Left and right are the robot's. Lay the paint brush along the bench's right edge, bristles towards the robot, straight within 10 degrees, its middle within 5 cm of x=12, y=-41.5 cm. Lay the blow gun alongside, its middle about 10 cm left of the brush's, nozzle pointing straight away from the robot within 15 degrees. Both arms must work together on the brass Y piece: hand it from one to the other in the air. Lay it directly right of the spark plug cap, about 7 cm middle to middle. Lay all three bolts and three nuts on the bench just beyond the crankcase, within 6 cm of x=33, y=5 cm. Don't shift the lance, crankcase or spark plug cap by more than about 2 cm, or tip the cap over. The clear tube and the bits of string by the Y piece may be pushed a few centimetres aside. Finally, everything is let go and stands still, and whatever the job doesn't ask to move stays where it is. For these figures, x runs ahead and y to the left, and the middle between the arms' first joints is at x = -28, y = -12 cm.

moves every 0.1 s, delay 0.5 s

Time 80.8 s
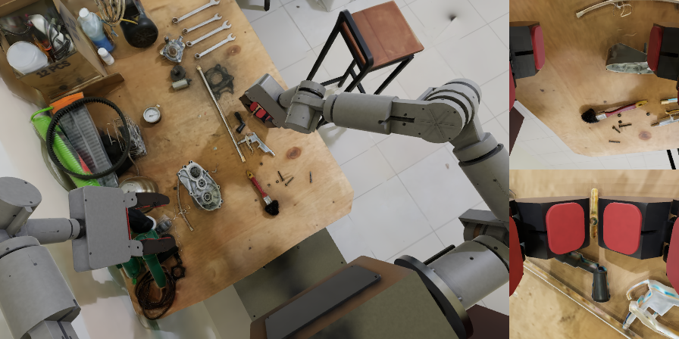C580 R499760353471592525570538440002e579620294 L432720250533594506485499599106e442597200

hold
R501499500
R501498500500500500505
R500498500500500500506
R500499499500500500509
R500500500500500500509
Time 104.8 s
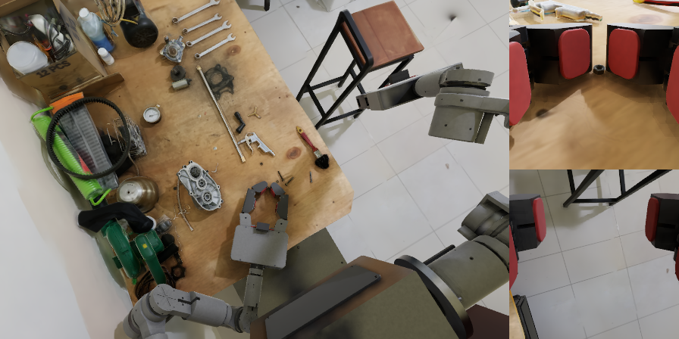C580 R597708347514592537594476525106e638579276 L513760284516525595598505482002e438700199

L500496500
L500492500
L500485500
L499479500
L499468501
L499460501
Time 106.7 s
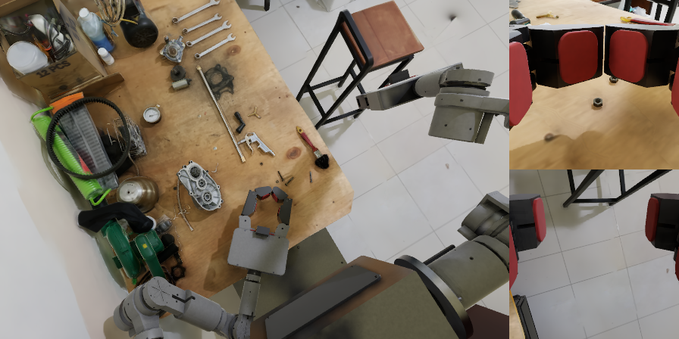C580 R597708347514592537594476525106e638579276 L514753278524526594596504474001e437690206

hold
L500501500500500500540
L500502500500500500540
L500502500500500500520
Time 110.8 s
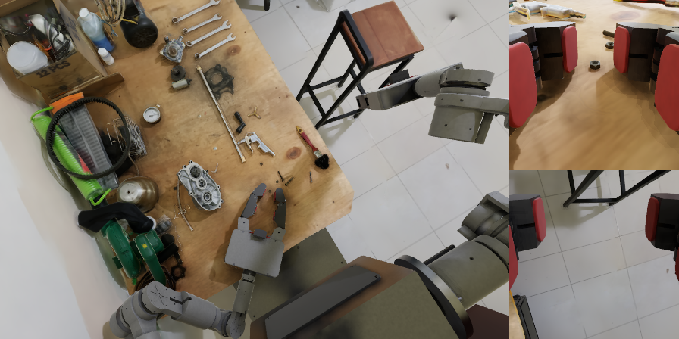C580 R597708347514592537594476525106e638579276 L514759278526524593596505472044e434696201

hold
L500501499500500500495
L499501499500500500495
L499501500500500500493
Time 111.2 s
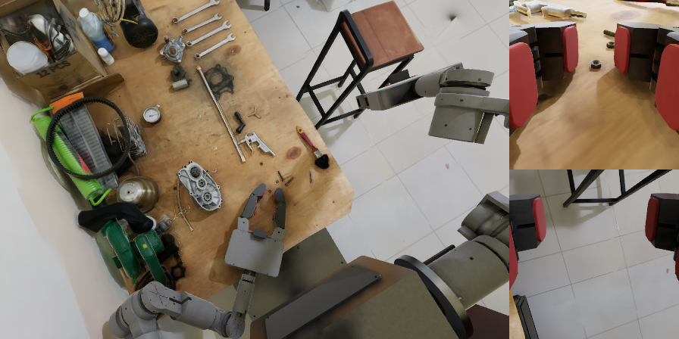C580 R597708347514592537594476525106e638579276 L514759278526525593596505472044e434695201

L500500500500500500493
L500501499500500500494
L500501500500500500493
hold
L500501500500500500493
L500501500500500500493
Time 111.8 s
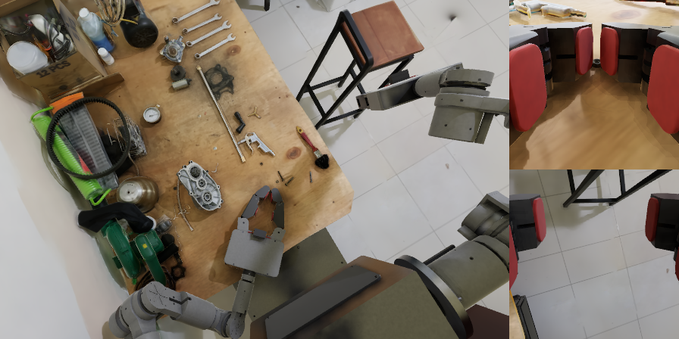C580 R597708347514592537594476525106e638579276 L514759278526525593596505472030e434695201

L499501500e496503496
Le495503495
hold
L501501500500500500495
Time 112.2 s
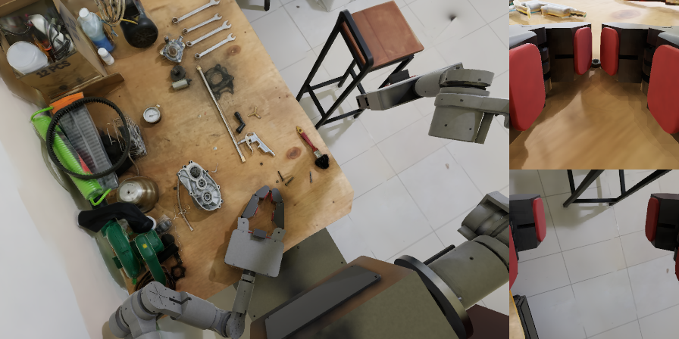C580 R597708347514592537594476525106e638579276 L514759278526525593596505472015e433696201

L500501500500500500495
L500501500500500500496
hold
hold
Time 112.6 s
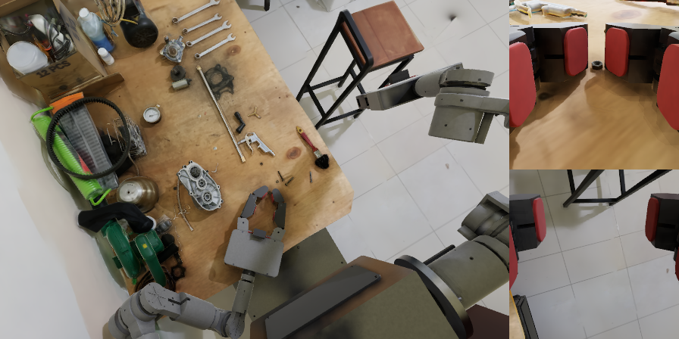C580 R597708347514592537594476525106e638579276 L514759278526524593596505472012e433696200

L500500500500500500507
hold
hold
hold
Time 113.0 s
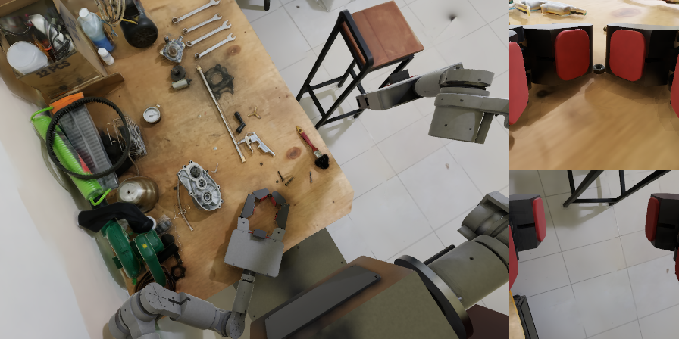C580 R597708347514592537594476525106e638579276 L514760278526525593596505472002e433696200

hold
L499499500
L500497500
L500494500
L500491500
L500483500
L499477500
L499469501
L499463501
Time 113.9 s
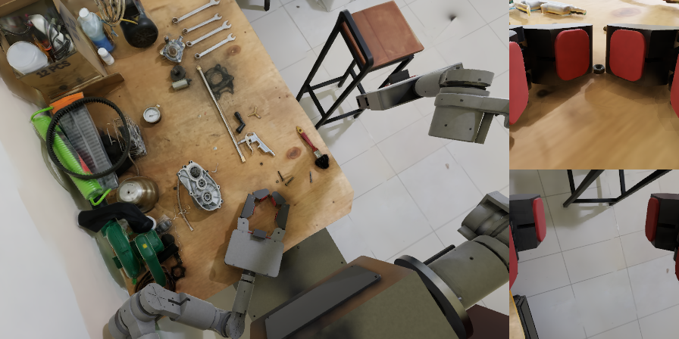C580 R597708347514592537594476525106e638579276 L514759277527525593596505471002e432696200

L499477501e491495500
L499495500e494502496
hold
hold
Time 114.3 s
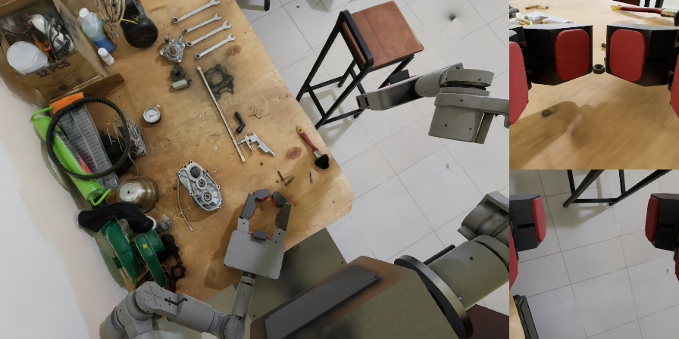C580 R597708347514592537594476525106e638579276 L514750277527526593596505471002e430693202

hold
hold
L501500502e500497502
L504501506499502502500e500491506
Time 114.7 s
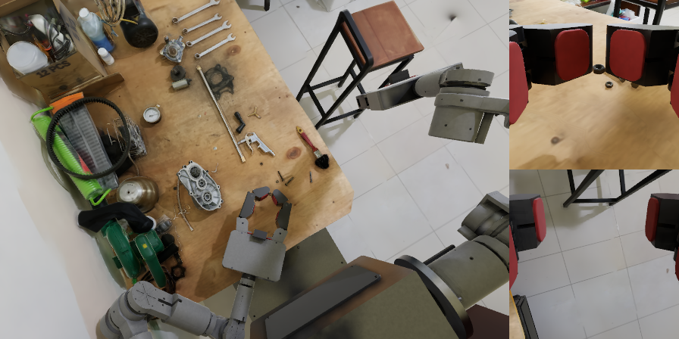C580 R597708347514592537594476525106e638579276 L514744278526525593596505472002e428690203

L507503512499505504500e498481511
L511504517499506505500e499472516
L511505521498507507500e502464518
L509507524496508509500e501455520
L505507526495508510500e503448519
L501506527495507511500e507442517
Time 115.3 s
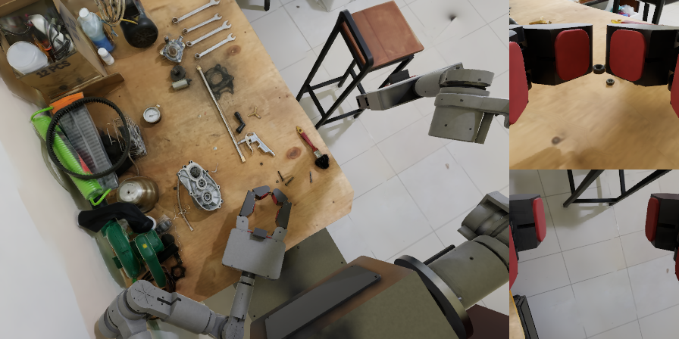C580 R597708347514592537594476525106e638579276 L515745280529527592594508468002e428685205

L495505527494506512500e512438513
L489503525493504512500e514434508
L484499522492503512500e517433503
L479495520492501511500e520433497
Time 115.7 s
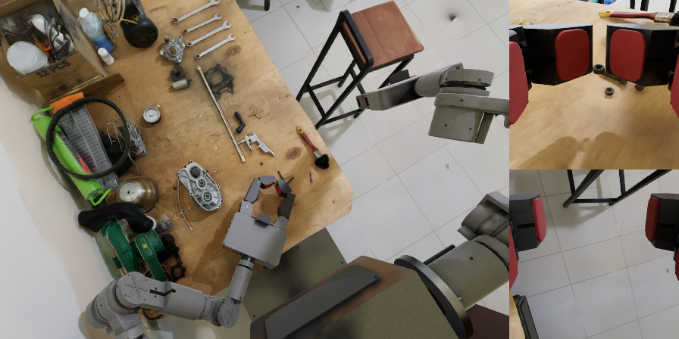C580 R597708347514592537594476525106e638579276 L519749290535536586589517457002e429668212

L476492516492500510500e524436491
L475488512492499510500e526439486
L475483508492497509500e527445482
L477482504493496507500e528452479
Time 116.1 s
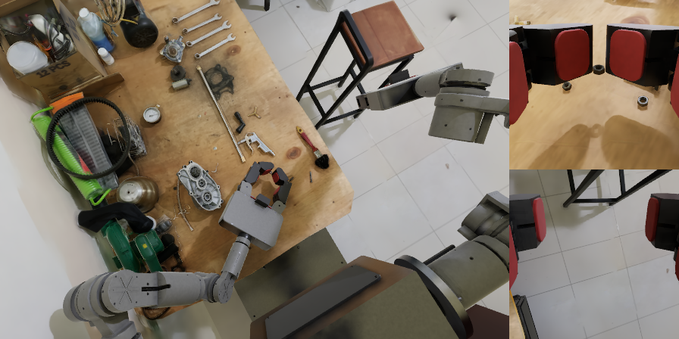C580 R597708347514592537594476525106e638579276 L515751300533551579581527449002e435641216

L479482501494495505500e527459478
L483482499495495504500e525466478
L487483498495496503500e522472479
L490486496496497503500e518478482
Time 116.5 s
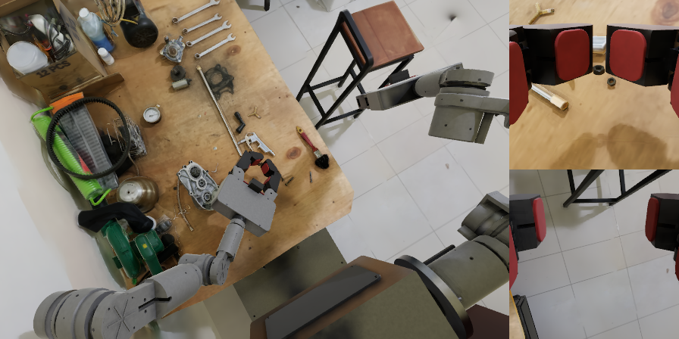C580 R597708347514592537594476525106e638579276 L504746305523564573578532447002e445617211

L492489497498498502500e514485486
L496494498e508492492
L499498499e503497497
hold
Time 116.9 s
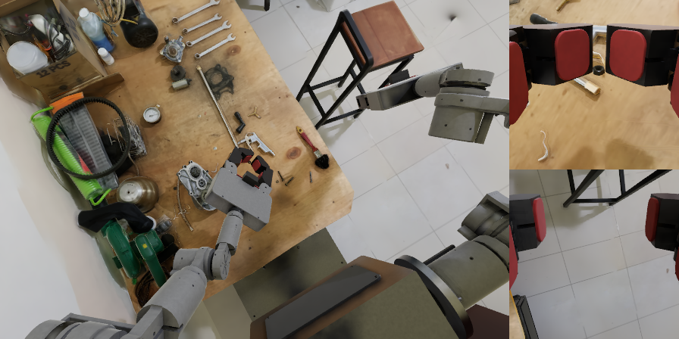C580 R597708347514592537594476525106e638579276 L497738305514572568580532449002e455602203

hold
hold
hold
L495502502499498500500e503500500
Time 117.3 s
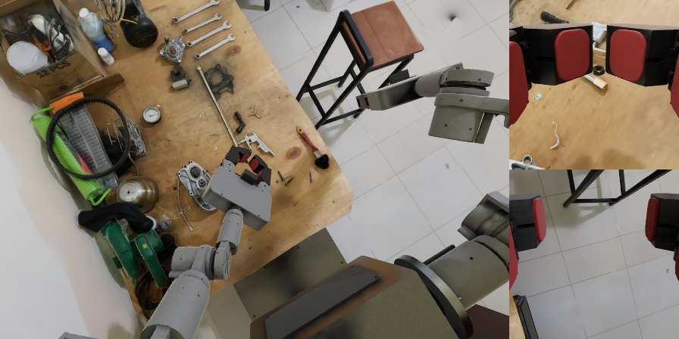C580 R597708347514592537594476525106e638579276 L496735304512573568580533450002e460597198

L481507509497494499500e502503503
L463513517495489498500e497508508
L447519522493484496500e494513512
L436524522491481494500e492517515
L428525521491479494500e491520517
L427524517491478493500e492523518
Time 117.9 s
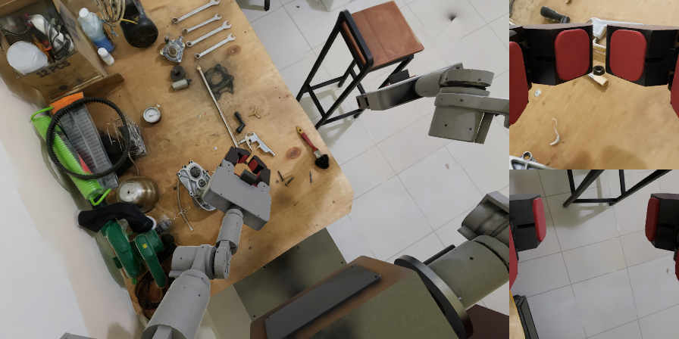C580 R597708347514592537594476525106e638579276 L492737305510574566582531452002e460598200

L428523513491480493500e489526518
L434520509491481492500e489528518
L442516505492483492500e490528516
L451513501493486492500e490527514
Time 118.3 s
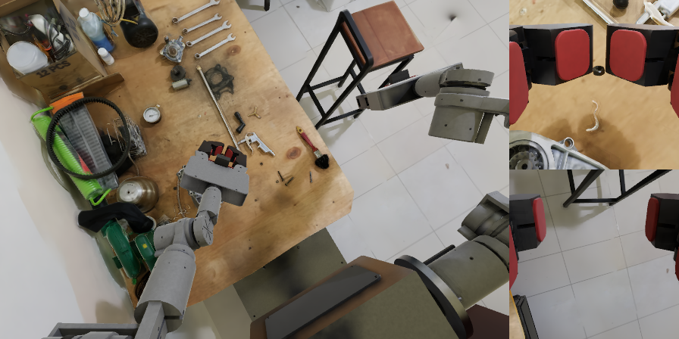C580 R597708347514592537594476525106e638579276 L465745316498581558595520475002e457604205

L461509500495489493500e491526512
L472507497495492495500e492523509
L481505496496494496500e493520507
L489504496497496497500e495515505
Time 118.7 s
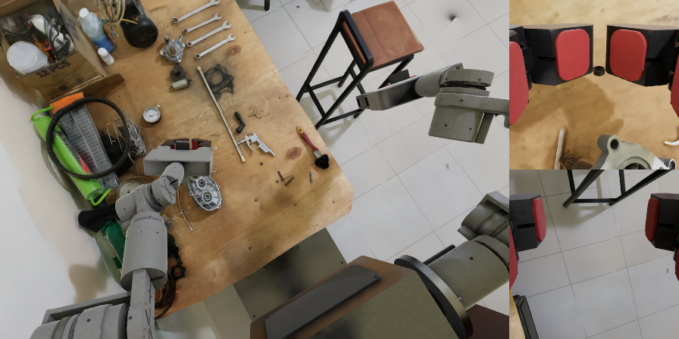C580 R597708347514592537594476525106e638579276 L436753321492588547600508501002e453615212

L494502498498498498500e497510503
L498502498e499505501
hold
hold
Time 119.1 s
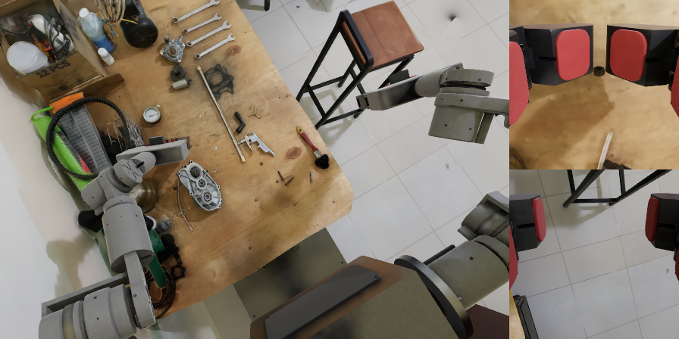C580 R597708347514592537594476525106e638579276 L422755321494592540599501514002e450625217

hold
hold
L500503500
L500507500
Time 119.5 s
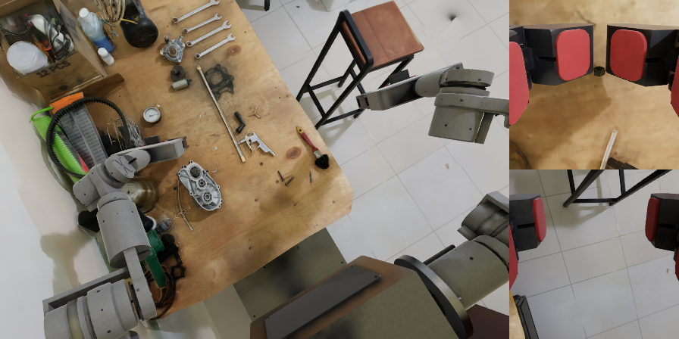C580 R597708347514592537594476525106e638579276 L421756320495593538599499516002e449628218

L500507500
L501505500
L500502500500500500530
L500499500500500500530
L500498500500500500508
L500498500500500500509
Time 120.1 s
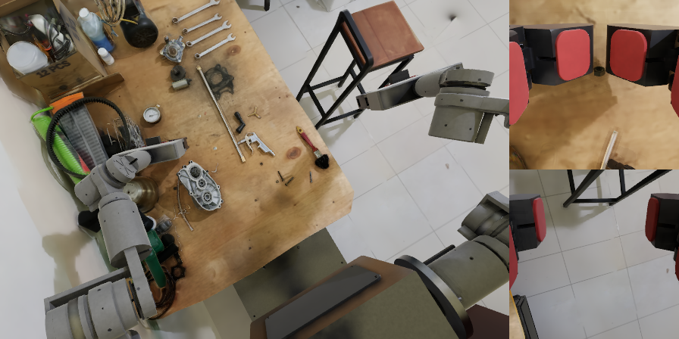C580 R597708347514592537594476525106e638579276 L421758319495593537599499516002e449629218

L500496500
L500493500
L500485500500500500540
L500479500500500500540
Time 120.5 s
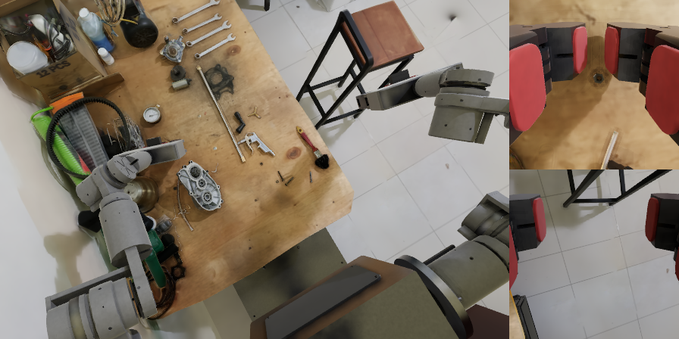C580 R597708347514592537594476525106e638579276 L421758319495593537599499516037e449629218

L500472500500500500540
L500467500500500500540
L500480500500500500515
L500495500
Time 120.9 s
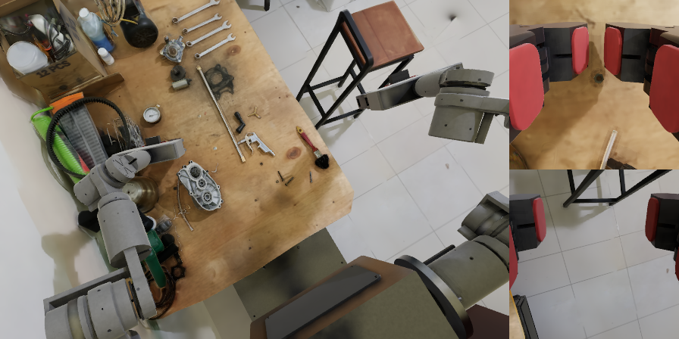C580 R597708347514592537594476525106e638579276 L421755320495593537599499516061e449627217

L500500500
hold
hold
hold
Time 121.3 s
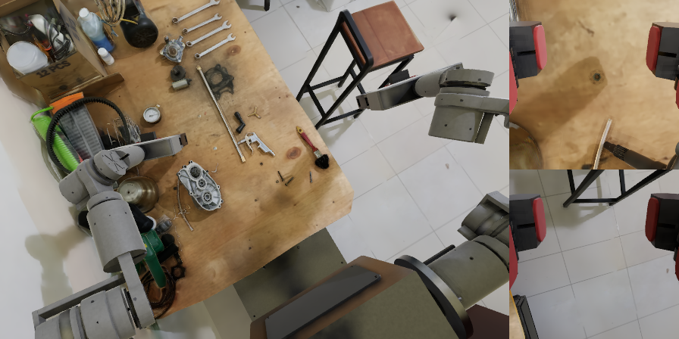C580 R597708347514592537594476525106e638579276 L421743320495592538599499515106e450622216

L500500500500501501500e501498499
L500500500501503503500e503495498
L500500500501505506500e505490496
L503498501501509508500e505486494
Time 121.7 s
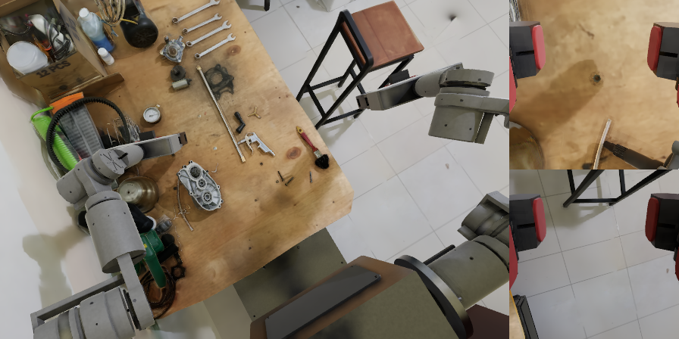C580 R597708347514592537594476525106e638579276 L421744320495593538599499515106e450621216

L508498500502513510500e507482492
L515496501503517513500e509478489
L525492502504521514500e510476487
L535488503505525515500e511475485
L548486503505529517500e511476484
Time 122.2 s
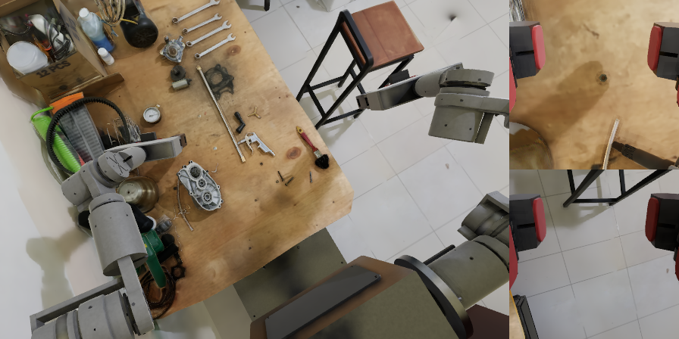C580 R597708347514592537594476525106e638579276 L421744320491592539599506508106e451618214

L560483503507532517500e511477482
L575479500508535516500e512476481
L586476494509536515500e512478480
L593475488510537514500e511480480
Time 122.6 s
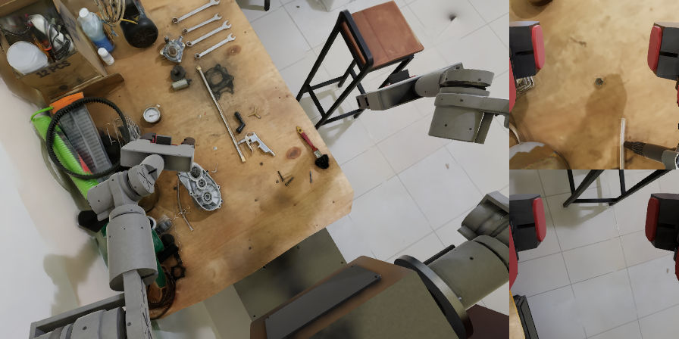C580 R597708347514592537594476525106e638579276 L431742320486587547594526479106e455609209

L596475480511536512500e510482481
L593476472511533510500e509484482
L586479467509530508500e508487484
L572483468508525505500e506490487
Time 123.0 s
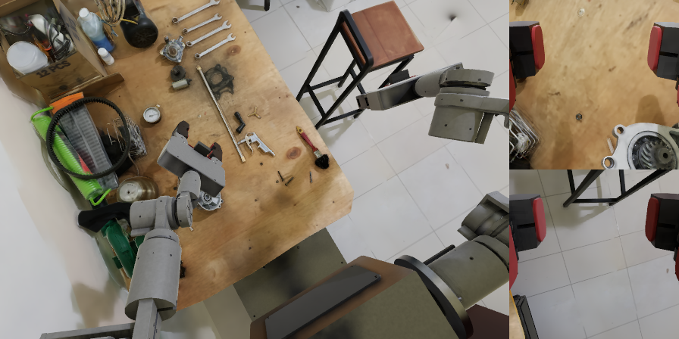C580 R597708347514592537594476525106e638579276 L462734319494578562564550442106e460599201

L554487473506519503500e505493490
L532493482503511502500e503496494
L512497493501504501500e501498498
L502499499
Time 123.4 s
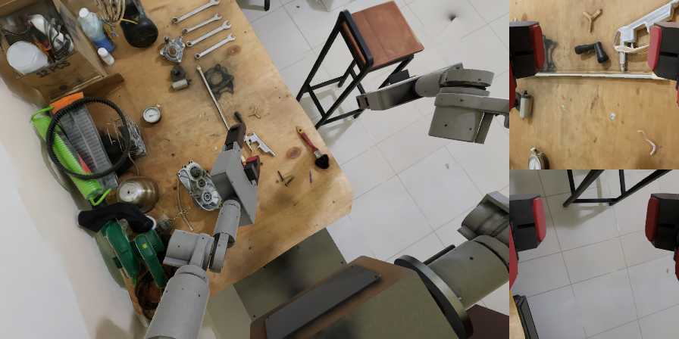C580 R597708347514592537594476525106e638579276 L503724307517569570522567429106e464593194

hold
hold
hold
L502499499
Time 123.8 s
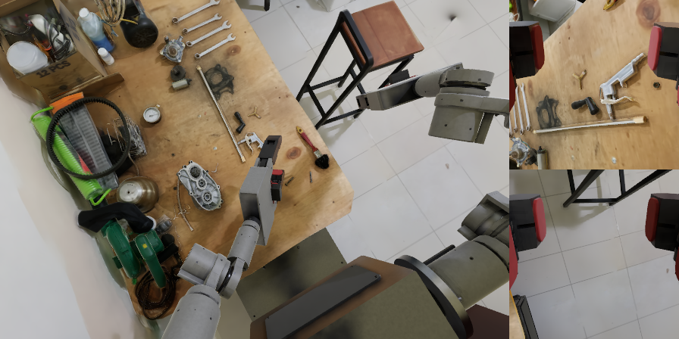C580 R597708347514592537594476525106e638579276 L517721299527566570507571430106e465590190

L503500500e501501501
L506502502501500497500e498505506
L510504505501498493500e494510513
L514506508500497489500e490515518
L516509509500497487500e487520523
L518511509501496485500e485527527
L517512510501494482500e484533529
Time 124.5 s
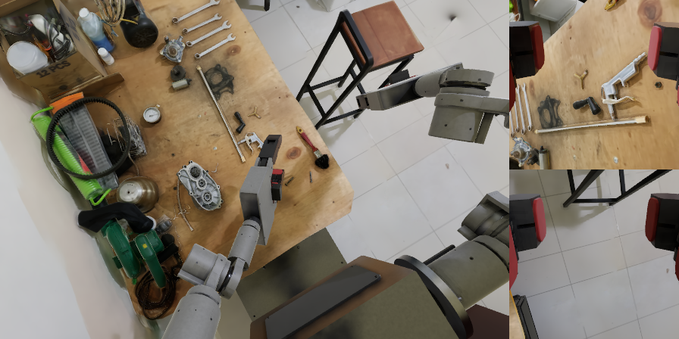C580 R597708347514592537594476525106e638579276 L518721301528565571509572431106e464592192

L515514509500493481500e483538529
L513516506500492481500e483544528
L510517504500491480500e485550526
L505520500500490479500e486555523
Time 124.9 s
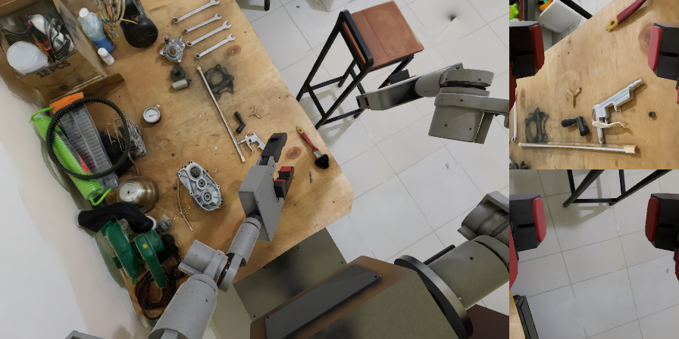C580 R597708347514592537594476525106e638579276 L525725304536559573525569432106e460600201

L501522496499489480500e488559519
L498523491499488480500e491562514
L494524487499488481500e495563509
L493524481499488483500e497563504
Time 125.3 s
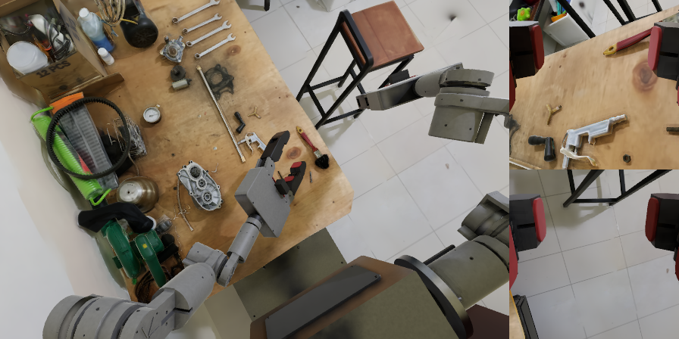C580 R597708347514592537594476525106e638579276 L530731307542547578552558437106e453619212

L490523477499488484500e500561499
L489522474499488485500e503559494
L489520471499488487500e505554490
L489517470499489489500e506548488
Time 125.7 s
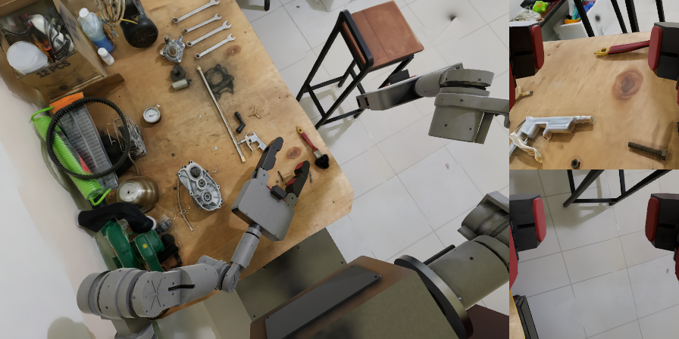C580 R597708347514592537594476525106e638579276 L529740304540535585577538448106e449643218

L489514471499491490500e506541487
L491512474499492492500e506533487
L493509478499494494500e506527489
L495506483499496496500e504518491
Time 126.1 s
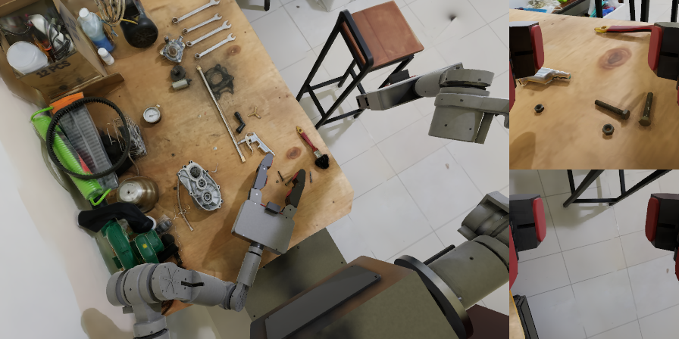C580 R597708347514592537594476525106e638579276 L524749294531528591591519463106e450667217

L497503491500497498500e503511495
L499500497e501505498
hold
hold
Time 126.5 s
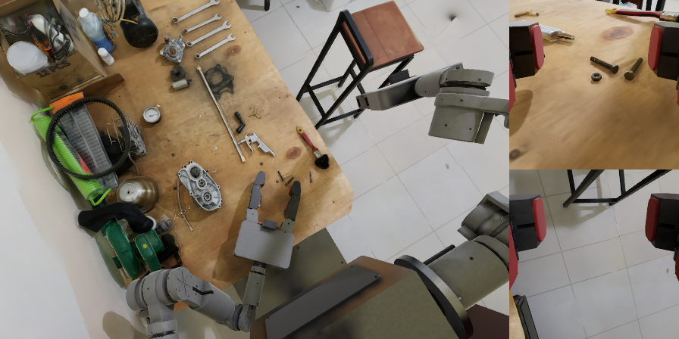C580 R597708347514592537594476525106e638579276 L521754283524526594596507474106e452682212

hold
hold
L500501500500500500460
L500502500500500500460
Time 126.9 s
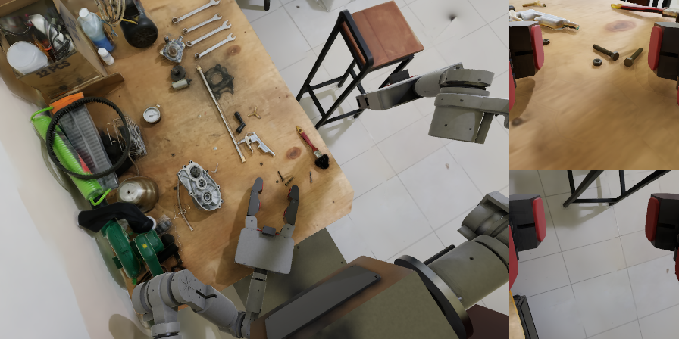C580 R597708347514592537594476525106e638579276 L519755281521526594597505477106e453686210

L500502500500500499460e485511493
L500502500500500500464e481514490
L500503499500500500509
L500502500500500500508
L500502500e488509493
L500503500e485512490
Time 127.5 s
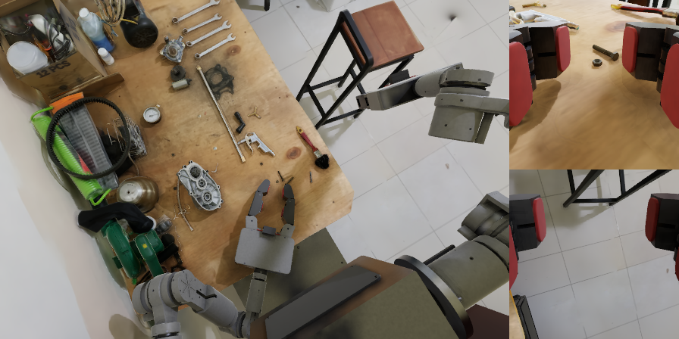C580 R597708347514592537594476525106e638579276 L519755281522525594597505476012e452687210

L500503499
L500503499500500499509
L500503500500500500511
L500503500e491507493
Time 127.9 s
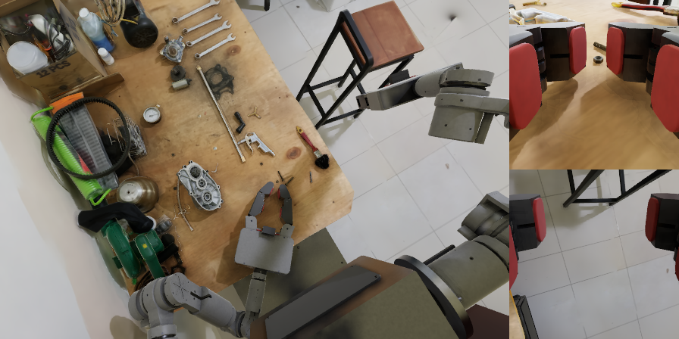C580 R597708347514592537594476525106e638579276 L520756280522525594597506476023e448691207

L500503500e489509491
L500503500500500499506
L500502500500500500513
L500502500
